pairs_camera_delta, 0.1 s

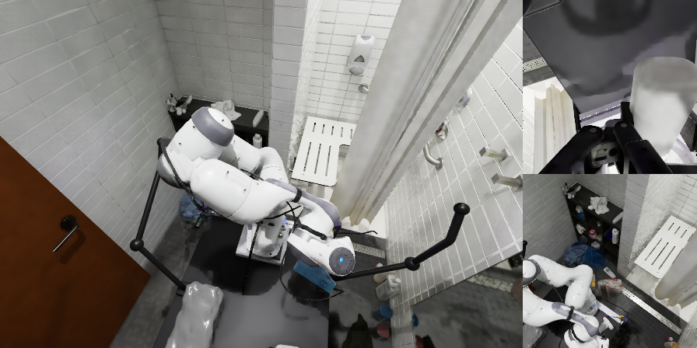R 208 288 908, 1 21 98, -85 -52 13, 43. Camera 1424, 0 -66 -75

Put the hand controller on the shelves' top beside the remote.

position x=+7 y=-7 z=-1 rotation rx=+1.4 ry=+0.5 rz=-0.3 grip=-40
